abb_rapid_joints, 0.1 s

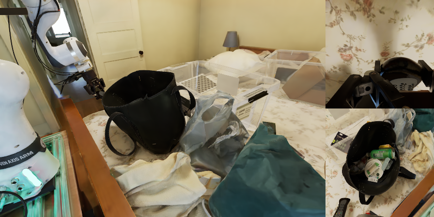R joints 50 27 8 -120 -30 133 135, 340 419 126, 21 -30 -93, 81 59 -1, 58. Camera 195 -548 545, 45 74 -51, 84 -54 -4
MoveAbsJ [50.5,26.5,7.5,-120.4,-30.4,132.8,135.4], vmax, fine, tool0;
g_MoveTo 58.1;

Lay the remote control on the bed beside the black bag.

MoveAbsJ [52.1,33.3,6.1,-118.1,-33.5,137.9,139.2], vmax, fine, tool0;
g_MoveTo 19.4;
